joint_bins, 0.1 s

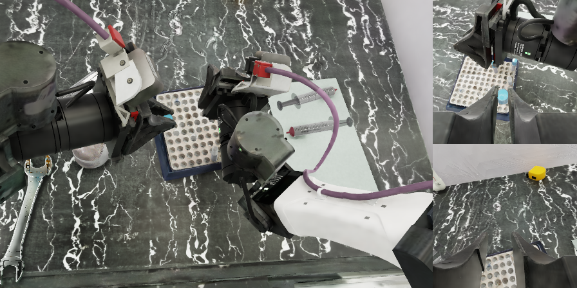R joints 45 97 39 60 39 12, 389 -65 186, 100 10 2, 10 -97 -21, 30. L joints -37 68 47 6 27 9, 264 17 245, 42 -87 -24, -90 -42 -4, 14. Camera 23 15 703, 41 -13 -90, 1 -99 14

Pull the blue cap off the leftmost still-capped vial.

119 130 143 106 122 135 83 128 128 128 127 128 128 0
